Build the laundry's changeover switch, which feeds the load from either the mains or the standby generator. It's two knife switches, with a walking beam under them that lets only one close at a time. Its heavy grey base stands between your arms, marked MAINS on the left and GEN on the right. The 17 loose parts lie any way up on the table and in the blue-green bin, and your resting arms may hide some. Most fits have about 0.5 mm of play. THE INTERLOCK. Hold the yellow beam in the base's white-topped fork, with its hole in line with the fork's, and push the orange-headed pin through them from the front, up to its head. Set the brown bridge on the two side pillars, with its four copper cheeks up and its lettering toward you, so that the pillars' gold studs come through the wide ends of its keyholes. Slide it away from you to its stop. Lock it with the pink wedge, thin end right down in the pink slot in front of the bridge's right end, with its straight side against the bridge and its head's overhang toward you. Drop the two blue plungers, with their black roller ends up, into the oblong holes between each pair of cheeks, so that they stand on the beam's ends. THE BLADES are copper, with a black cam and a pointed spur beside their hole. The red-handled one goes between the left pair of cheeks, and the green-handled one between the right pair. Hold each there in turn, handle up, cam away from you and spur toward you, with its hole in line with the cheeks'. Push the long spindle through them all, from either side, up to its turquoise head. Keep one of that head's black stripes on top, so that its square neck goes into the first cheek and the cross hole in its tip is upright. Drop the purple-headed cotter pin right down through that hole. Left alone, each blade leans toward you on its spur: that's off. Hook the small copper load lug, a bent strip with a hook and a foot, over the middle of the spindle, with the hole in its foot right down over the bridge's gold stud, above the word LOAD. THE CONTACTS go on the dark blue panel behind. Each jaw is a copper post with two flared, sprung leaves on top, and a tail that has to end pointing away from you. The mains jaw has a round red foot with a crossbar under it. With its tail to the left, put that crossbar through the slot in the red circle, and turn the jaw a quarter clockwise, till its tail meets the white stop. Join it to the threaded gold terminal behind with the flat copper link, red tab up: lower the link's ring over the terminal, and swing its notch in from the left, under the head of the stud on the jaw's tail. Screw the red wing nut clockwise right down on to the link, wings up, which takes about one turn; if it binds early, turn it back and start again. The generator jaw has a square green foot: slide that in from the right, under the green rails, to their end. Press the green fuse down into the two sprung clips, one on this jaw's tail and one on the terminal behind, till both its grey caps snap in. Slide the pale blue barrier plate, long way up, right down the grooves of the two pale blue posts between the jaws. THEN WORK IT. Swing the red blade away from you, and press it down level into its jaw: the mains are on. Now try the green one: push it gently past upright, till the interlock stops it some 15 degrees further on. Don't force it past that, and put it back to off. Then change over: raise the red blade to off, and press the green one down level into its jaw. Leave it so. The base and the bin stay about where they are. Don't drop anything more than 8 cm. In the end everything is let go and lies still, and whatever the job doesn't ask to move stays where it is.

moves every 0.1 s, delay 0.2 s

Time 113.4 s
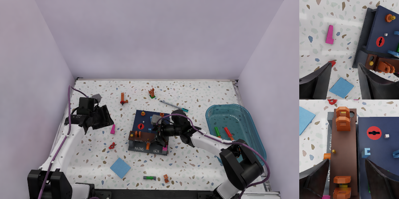C556 R503721348412545515517499599066 L447714359520581555595471507049

R517477487487510492500 L493518511515512518500
R520477490486514492500 L495519508515512516500
R525479487484518491500 L496522506514512516500
R520490482483514492500 L498517505512510512500
R523494480483516492500 L499519507509507509500
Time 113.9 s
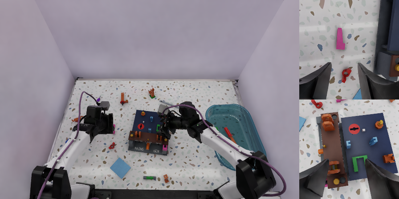C556 R511707354419550529533498594066 L446727358514579560599491488049

R526501480482519492500 L499518511507504506500
R531508479481523491500 L500525508504503504500
R533507481482525492500 L500533503499502504500
R534509480483525492500 L499524502499502503500
R535511481483526492500 L499512503
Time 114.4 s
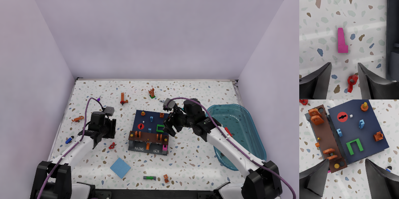C556 R521702354433561542555502584066 L446736358513578561598497482049

R536512480484527492500 L499502504503501502500
R536512479485527492500 L499501503503501502500
R537510477486527493500 L499502501
R535509477488526493500 L499502501
R527509478489521495500 L499502500
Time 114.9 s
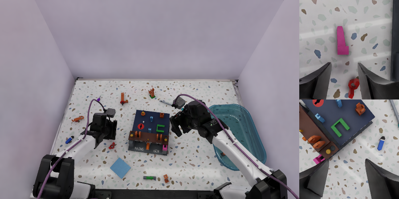C556 R535703353455571554578503562066 L446739359513578561598498482049

R523510479490518496500
R519510480490515497500
R517510480491514497500
R514509480492512498500
R511508481493510498500
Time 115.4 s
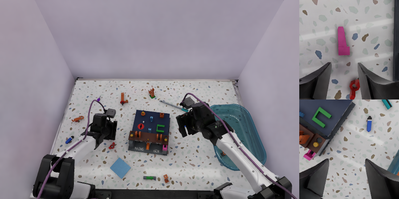C556 R545704351472577558590500544066 L445739359512578562598500481049

R510508482493509499500
R509509482493509499500
R509509482492509499500
R507508482493508500500
R504507482493506500500
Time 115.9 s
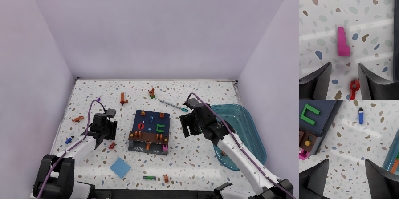C556 R549704350480578559594498535066 L445739359512578562598500481049

R501506484494504501500
R499506484495502501500
R498506485495502502500
R498506485495501502500
R498506486495501501500
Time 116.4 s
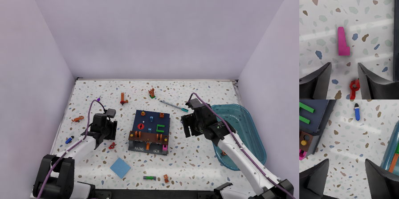C556 R551705349483580558595498531066 L445739359512578562598500481049

R498507489496500500500
R498508492496500500500
R498507494
R498506496
R499506497
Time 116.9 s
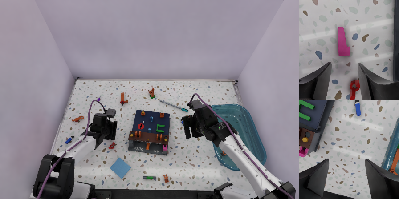C556 R551705346484581556596500528066 L445739359512578562598500481049

R498504498
R499502500
hold
hold
hold
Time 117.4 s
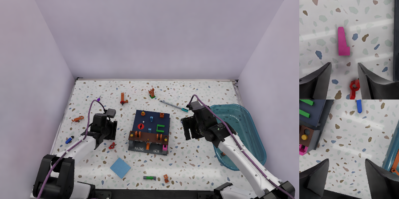C556 R551706345484582555596500528066 L445739359512578562598500481049

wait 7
L501506505
L501511509500500499500
L502515512
L502511514
L502506515503500498500
L502502516504500498500
L502502516504500498500
L503502516504500498500
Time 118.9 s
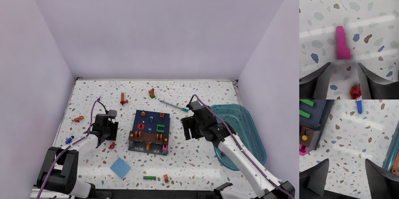C556 R551706346484582555596500528066 L445745360511580559598500481049

L503499515504500498500
L503498516504500498500
L503499515504500499500
L502499514503500499500
L502499511
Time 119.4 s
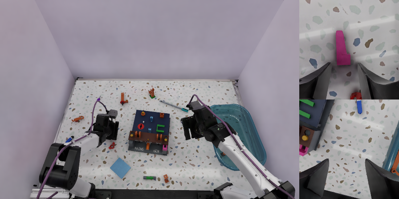C556 R550706346484582555596500528066 L446747362511579560598500481049

L501499509
L501499508
L501500508
L500499508
L501500506
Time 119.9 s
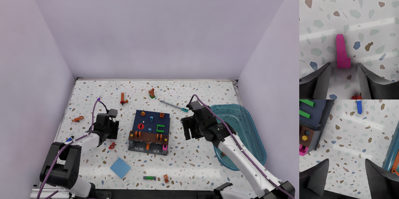C556 R551706346484582555596500529066 L446747363511579561598500481049

L501500503
hold
hold
hold
L501500501500500499460
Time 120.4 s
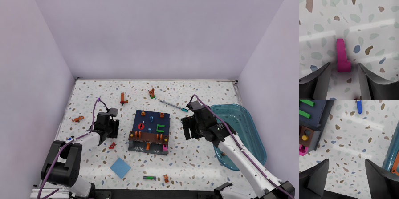C556 R551706346484582555596500529066 L446747365512578561598500481049

L500500501500500499460
L500500500500500499461
L500500499500500499477
L500500499500500499477
L500500499500500499477
